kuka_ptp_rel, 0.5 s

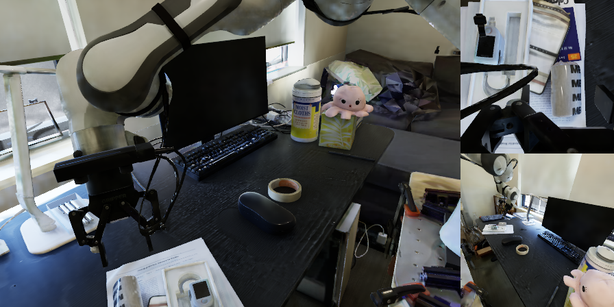R joints 0 50 38 -85 -5 116 68, 527 403 120, -38 24 -89, 56 83 -1, 70. Camera 161 620 483, 50 -75 -43, -84 -53 -5

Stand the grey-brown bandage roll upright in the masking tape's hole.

PTP_REL {A1 -0.33, A2 0.23, A3 0.33, A4 -0.91, A5 -0.63, A6 1.36, A7 0.15}
GRIP(69.7)
